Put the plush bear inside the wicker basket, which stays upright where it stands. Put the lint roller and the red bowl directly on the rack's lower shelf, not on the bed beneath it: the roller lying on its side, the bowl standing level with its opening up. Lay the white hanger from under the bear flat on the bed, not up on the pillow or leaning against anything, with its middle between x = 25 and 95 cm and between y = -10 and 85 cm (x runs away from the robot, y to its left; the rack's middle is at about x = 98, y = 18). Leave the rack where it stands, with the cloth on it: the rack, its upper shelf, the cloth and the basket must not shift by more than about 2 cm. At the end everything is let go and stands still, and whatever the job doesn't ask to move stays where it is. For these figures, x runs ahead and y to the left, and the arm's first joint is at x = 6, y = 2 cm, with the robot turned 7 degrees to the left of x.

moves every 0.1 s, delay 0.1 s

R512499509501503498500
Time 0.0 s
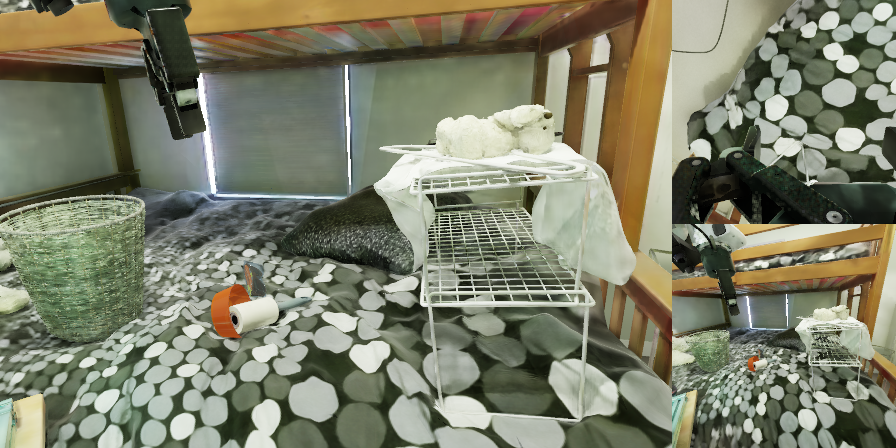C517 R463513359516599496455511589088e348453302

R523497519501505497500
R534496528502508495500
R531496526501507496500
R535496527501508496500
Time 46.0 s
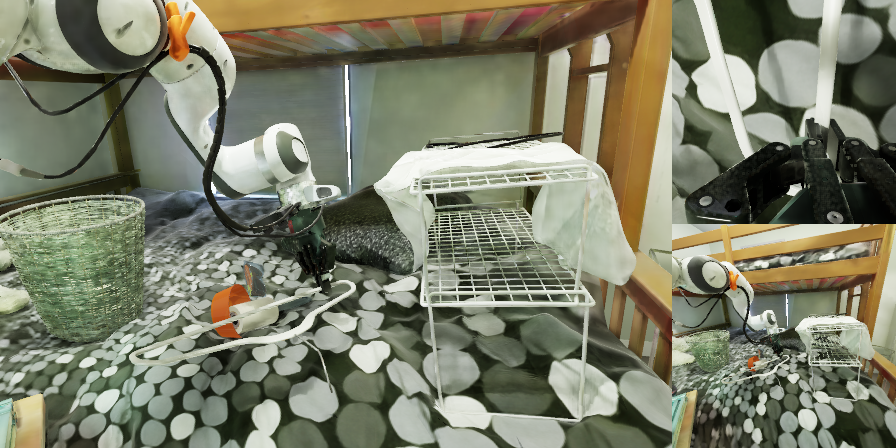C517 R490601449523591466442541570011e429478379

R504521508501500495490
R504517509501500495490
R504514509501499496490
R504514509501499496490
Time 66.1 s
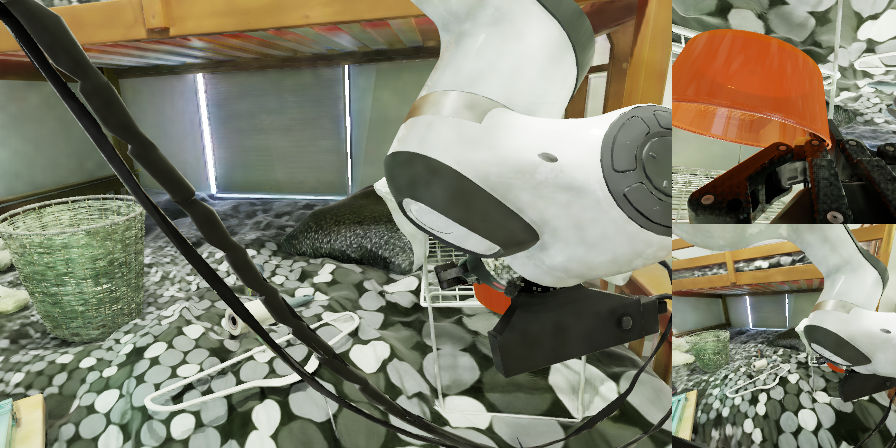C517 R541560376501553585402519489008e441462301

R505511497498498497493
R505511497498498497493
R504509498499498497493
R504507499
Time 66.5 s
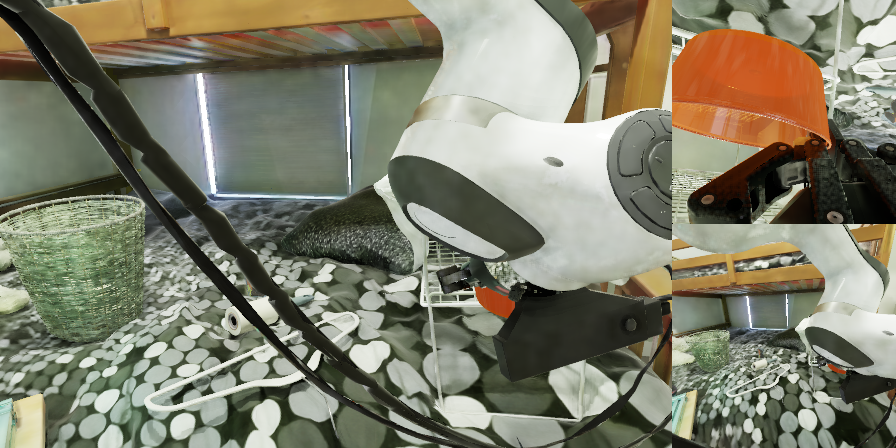C517 R542561376500554584403521487008e442463301

R503504499
R503502500
hold
hold
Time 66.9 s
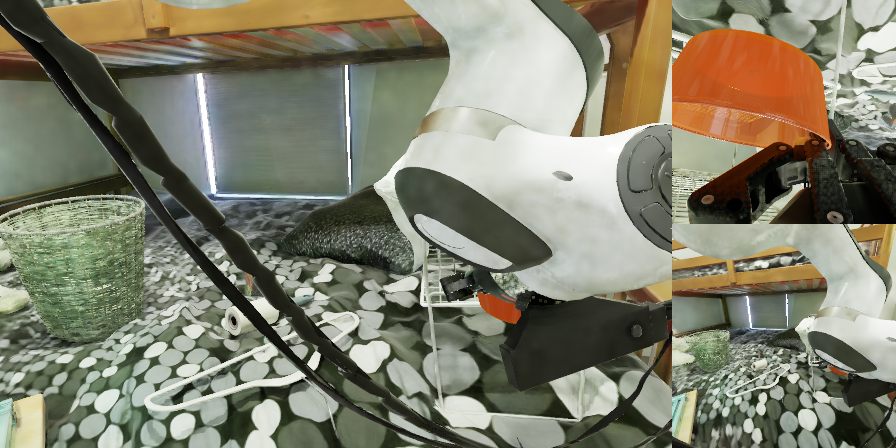C517 R543562376500554584403522486008e443464301

hold
hold
hold
hold
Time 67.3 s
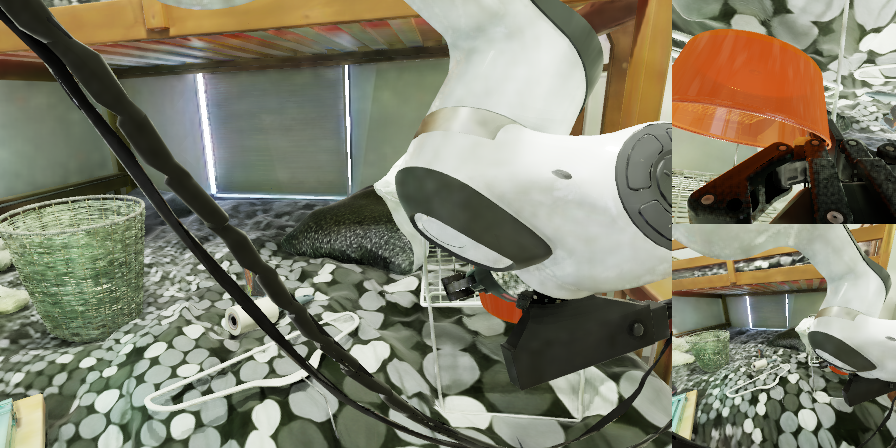C517 R543562376501554584404523486008e443464301

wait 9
R500499514499498501493
R502499529499496501493
R504499537500494501493
R508499544500494501493
R512500546501494501493
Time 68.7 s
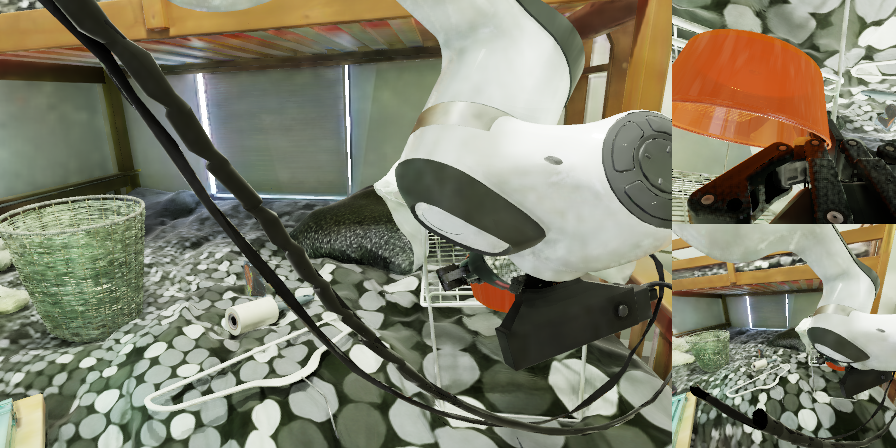C517 R542562383497555583404523481008e444465303

R513502535501496501493
R514504534501496501493
R514506535501497502493
R514507537
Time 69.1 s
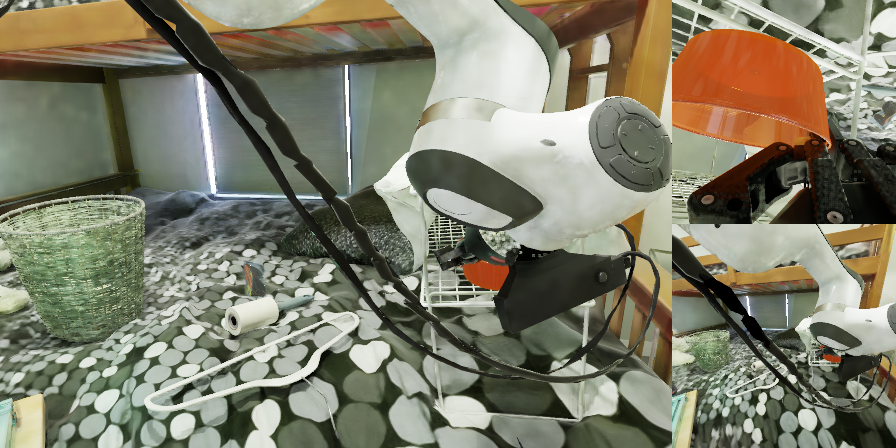C517 R543561395492556583406523476008e448468307

R514508538
R513508536
R512508532
R512512525
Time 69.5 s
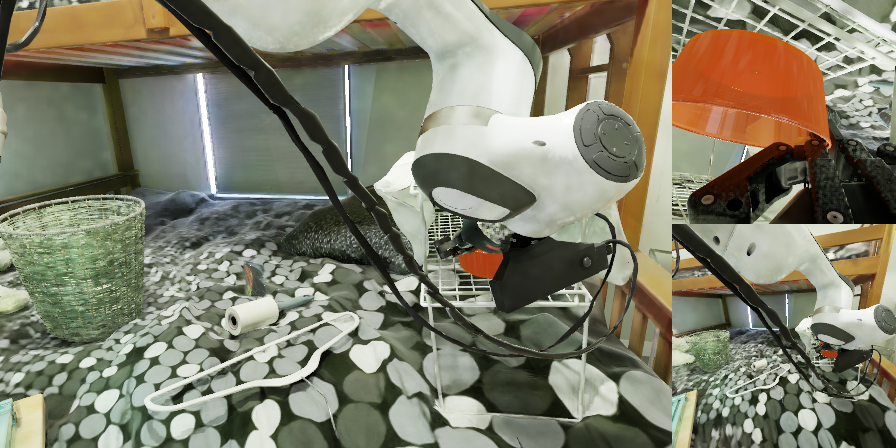C517 R545562406491555583406523474008e452471311

R511515519
R510519512
R509521508
R508517504
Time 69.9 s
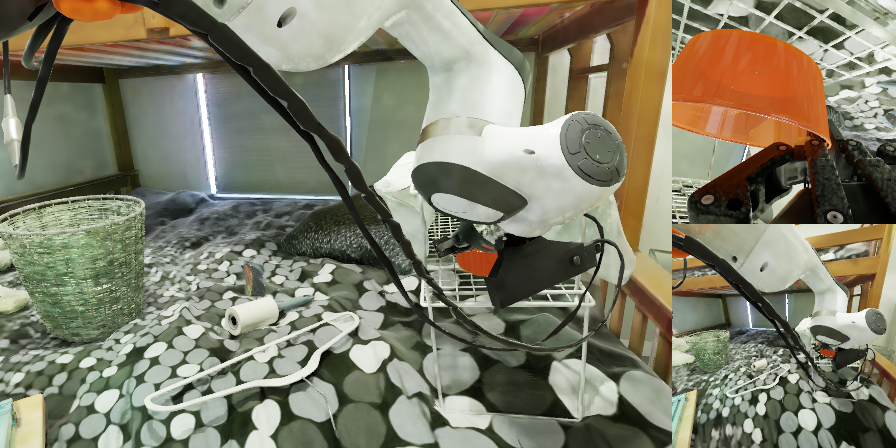C517 R545564412491555583406523474008e454474314

R508516503
R507514503
R507513503
R506513503
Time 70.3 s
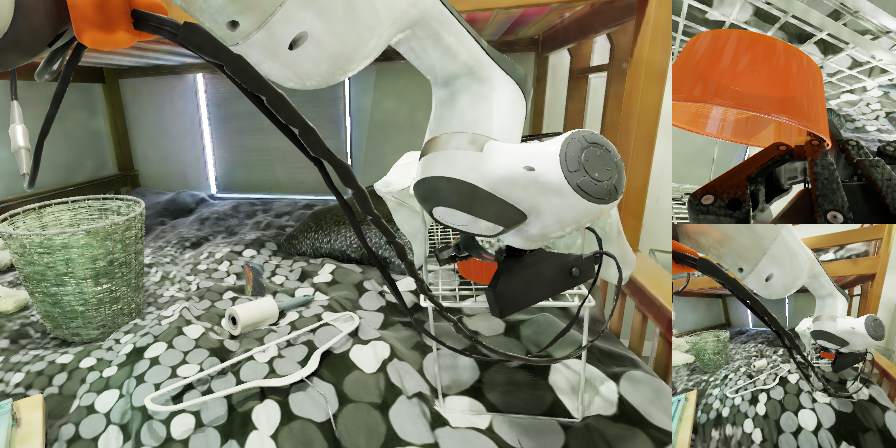C517 R546568413491555583406522475008e456477314

R506513504
R506513503
R506512503
R505511502
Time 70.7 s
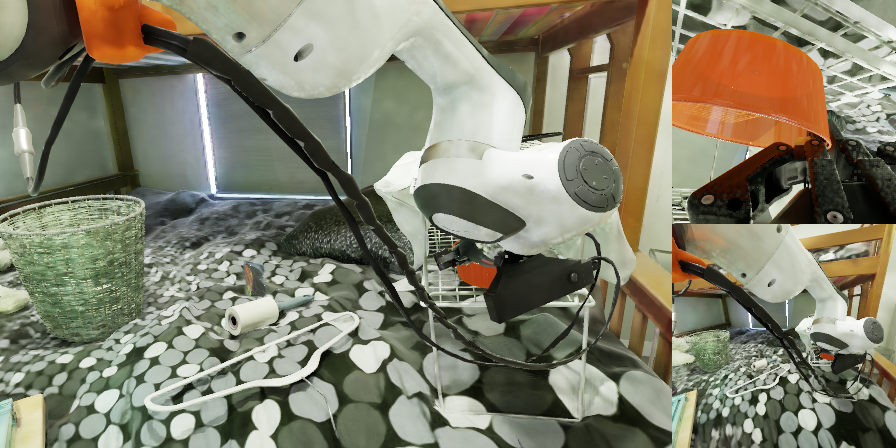C517 R546570413491555583406522475008e457478314

R505510502
R505509502
R505508502
R505508502
